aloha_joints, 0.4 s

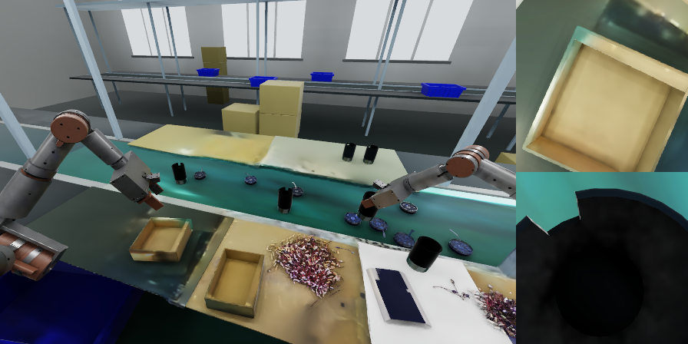R joints -30 25 41 -93 76 66 -2, 739 -411 135, 53 30 -80, 58 -81 8, 62. L joints -142 -62 114 -102 -64 109 13, 669 318 202, 15 -39 -91, -93 -36 0, 72. Torso joints 407. Base. Camera 146 0 618, 85 0 -52, 0 -100 0
[-2.476, -1.080, 1.991, -1.785, -1.117, 1.905, 0.219, 1.00, -0.532, 0.442, 0.722, -1.623, 1.325, 1.144, -0.032, 0.87, 0.407, 0.000, 0.000, 0.000]

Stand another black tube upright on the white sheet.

[-2.476, -1.080, 1.991, -1.785, -1.117, 1.905, 0.219, 1.00, -0.599, 0.189, 0.635, -1.879, 1.576, 1.055, -0.142, 0.83, 0.407, 0.000, 0.000, -0.004]
